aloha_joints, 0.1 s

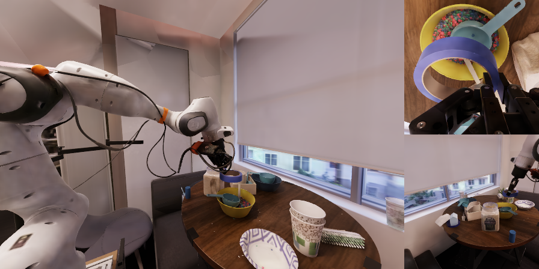R joints 1 -15 1 -125 4 130 -15, 558 32 188, 34 8 -94, -27 96 -2, 12. Camera 216 -455 401, 43 90 -7, 90 -44 -2
[0.017, -0.265, 0.020, -2.188, 0.075, 2.272, -0.266, 0.14]

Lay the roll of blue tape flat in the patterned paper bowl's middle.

[0.002, -0.286, -0.053, -2.243, 0.130, 2.319, -0.393, 0.00]
